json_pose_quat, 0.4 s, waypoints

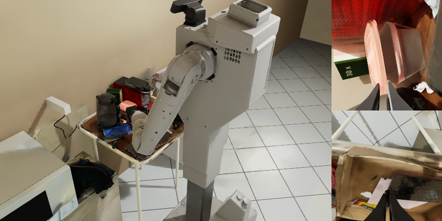R 288 -129 61, 33 7 -94, -15 99 2, 4. L 618 -63 88, 83 -45 -35, -31 16 -94, 11. Base. Head -12 65. Camera -685 1224 1337, 50 -65 -56, -79 -61 0
{"right": {"position": [0.288, -0.129, 0.061], "rotation": [0.167, -0.073, 0.983, 0.021], "gripper": 0.004}, "left": {"position": [0.618, -0.063, 0.088], "rotation": [0.292, -0.421, 0.704, -0.492], "gripper": 0.011}, "base": [0.000, 0.000, 0.000], "head": [-0.206, 1.128]}

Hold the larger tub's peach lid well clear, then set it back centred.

{"right": {"position": [0.289, -0.130, 0.062], "rotation": [0.168, -0.073, 0.983, 0.021], "gripper": 0.000}, "left": {"position": [0.616, -0.063, 0.098], "rotation": [0.291, -0.422, 0.704, -0.491], "gripper": 0.000}}
